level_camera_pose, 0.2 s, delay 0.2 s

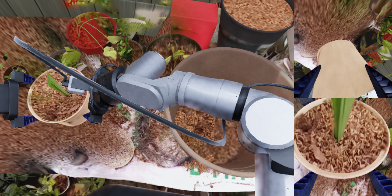R -196 596 291, -70 70 15, 6 -15 99, 103. L -348 606 293, 58 75 32, -7 -35 93, 103. Camera 812, 0 90 45, 100 0 0
R451649323430570515506485599103 L413652323558575532493465593103

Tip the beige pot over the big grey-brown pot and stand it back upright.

R444651320428567515506486599103 L411655322561573532494464593103
